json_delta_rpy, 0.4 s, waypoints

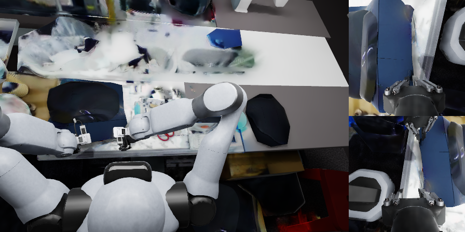R 300 63 110, 5 35 -93, 98 14 11, 42. L 320 267 66, 27 6 -96, -94 -21 -27, 10. Camera 0 -11 1137, 40 -19 -90, -8 -98 18

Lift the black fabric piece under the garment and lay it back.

{"right": {"position": {"x": -0.1, "y": 0.0, "z": 0.2}, "rotation": {"roll": -0.1, "pitch": 0.0, "yaw": 0.1}, "grip": 0.48}, "left": {"position": {"x": 17.9, "y": 3.7, "z": 6.7}, "rotation": {"roll": 0.0, "pitch": 0.1, "yaw": -0.1}, "grip": 0.00}}
